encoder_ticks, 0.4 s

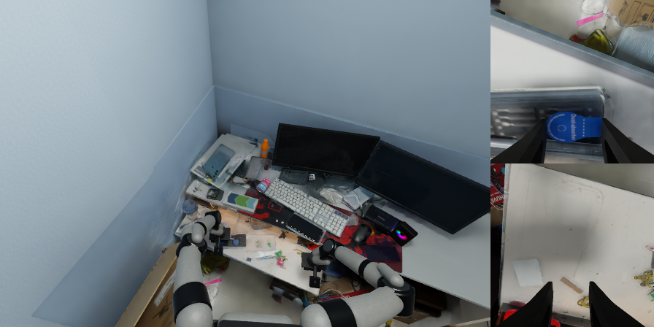R joints -62 63 -87 -96 -60 -39 -34, 326 -269 98, 0 -1 -100, 9 100 -1, 26. L joints -63 11 -100 -37 -50 -43 -20, 455 163 32, 0 1 -100, -5 100 1, 40. Camera -56 48 1259, 65 1 -76, 5 -100 3
1342,2763,1054,960,1370,1604,1660,26,1337,2173,915,1622,1479,1555,1819,40

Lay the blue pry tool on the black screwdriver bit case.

1342,2763,1054,960,1370,1604,1660,27,1337,2172,919,1624,1479,1553,1820,36
